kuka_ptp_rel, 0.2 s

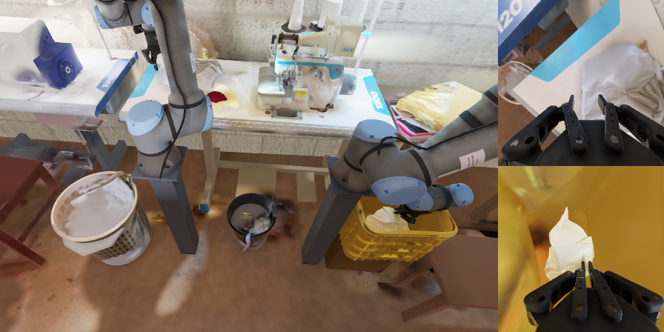R joints -167 -153 -143 21 111 -164, 28 -633 517, 33 17 -93, 94 -10 31, 9. L joints -61 -100 -116 -55 90 -24, 493 468 863, 0 0 -100, 79 -61 0, 52. Camera -619 -2 1512, 65 3 -76, 7 -100 3

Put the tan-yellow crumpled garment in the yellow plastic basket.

R: PTP_REL {A1 1.27, A2 -5.80, A3 2.53, A4 3.87, A5 1.36, A6 0.33}
R: GRIP(0.0)
